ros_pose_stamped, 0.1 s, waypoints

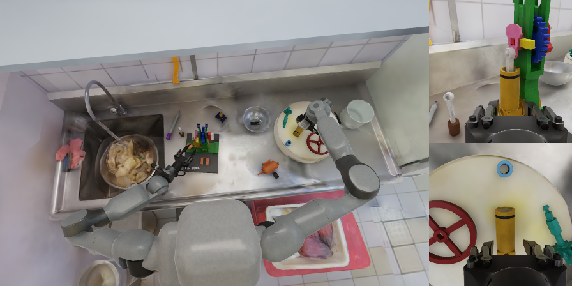R 540 -573 136, 19 -18 -97, 73 68 2, 55. L 474 56 132, 76 -60 -27, -62 -79 0, 43. Camera 75 -44 1285, 34 -2 -94, -10 -100 -2
right_pose: {position: {x: 0.5396, y: -0.5725, z: 0.1360}, orientation: {x: 0.397, y: 0.908, z: -0.045, w: 0.123}}
right_gripper: {position: 0.0546}
left_pose: {position: {x: 0.4736, y: 0.0562, z: 0.1319}, orientation: {x: 0.752, y: -0.260, z: 0.573, w: 0.199}}
left_gripper: {position: 0.0433}

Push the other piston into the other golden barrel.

right_pose: {position: {x: 0.5378, y: -0.5752, z: 0.1340}, orientation: {x: 0.398, y: 0.908, z: -0.048, w: 0.122}}
right_gripper: {position: 0.0556}
left_pose: {position: {x: 0.4736, y: 0.0562, z: 0.1319}, orientation: {x: 0.751, y: -0.260, z: 0.573, w: 0.200}}
left_gripper: {position: 0.0426}
